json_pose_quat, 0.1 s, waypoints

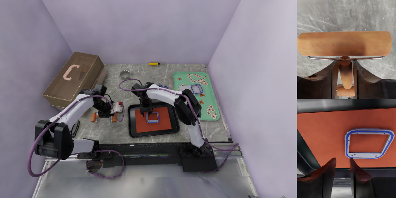R 232 0 51, 0 1 -100, 4 -100 -1, 27. L 215 237 93, 0 -36 -93, -100 -3 1, 23. Camera -120 9 862, 50 -3 -86, -2 -100 2
{"right": {"position": [0.232, 0.000, 0.051], "rotation": [0.005, -1.000, -0.021, 0.000], "gripper": 0.027}, "left": {"position": [0.215, 0.237, 0.093], "rotation": [0.131, 0.708, -0.683, 0.127], "gripper": 0.023}}

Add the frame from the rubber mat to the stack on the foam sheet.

{"right": {"position": [0.234, -0.006, 0.026], "rotation": [-0.003, -1.000, -0.023, 0.009], "gripper": 0.028}, "left": {"position": [0.215, 0.238, 0.093], "rotation": [0.128, 0.709, -0.682, 0.125], "gripper": 0.000}}
